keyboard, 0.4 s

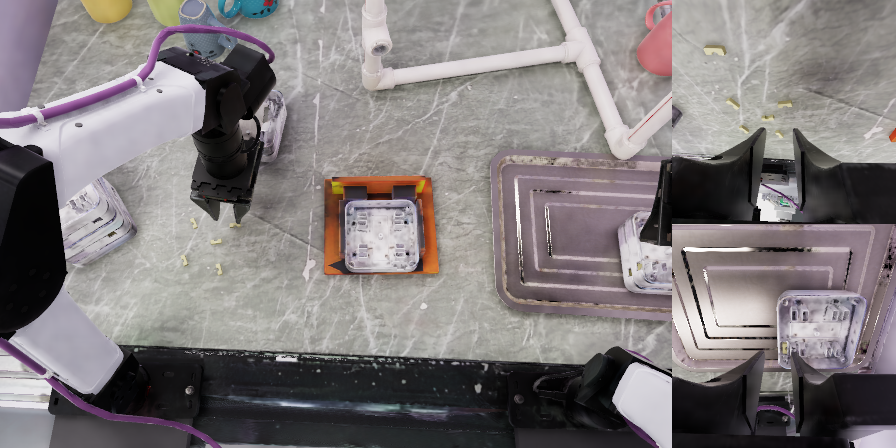R 405 600 201, 4 93 37, 100 -1 -7, 30. L -172 655 256, -10 100 -2, 98 9 -15, 30. Camera 706, -2 94 34, 100 2 0

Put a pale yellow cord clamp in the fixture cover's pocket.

L> a15 f19 w5 k1 q7
